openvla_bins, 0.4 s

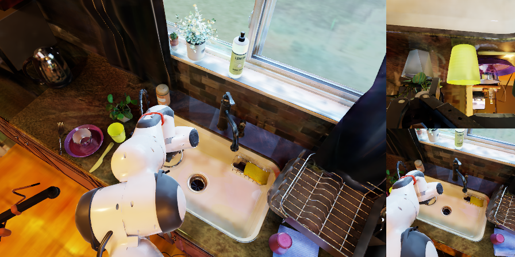R -244 39 1128, -73 2 68, -42 77 -48, 90. Camera 1074, 0 -55 -84

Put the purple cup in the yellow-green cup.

190 152 80 95 182 98 255
